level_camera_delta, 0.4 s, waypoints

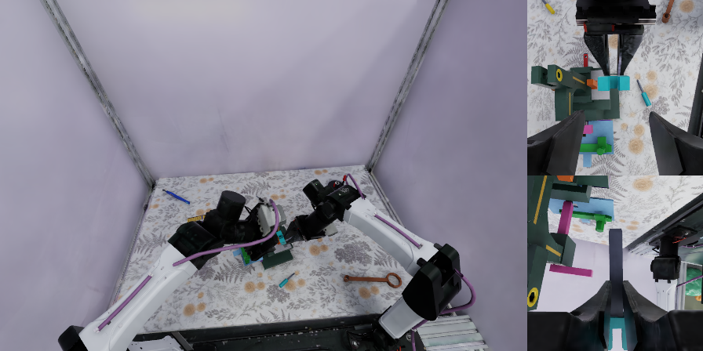R 63 667 361, -52 85 -5, 33 15 -93, 12. L 5 590 327, 77 55 32, 31 13 -94, 62. Camera 879, -1 72 70, 100 2 0

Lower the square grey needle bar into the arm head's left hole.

R498496498498498504488 L507505507502496499501
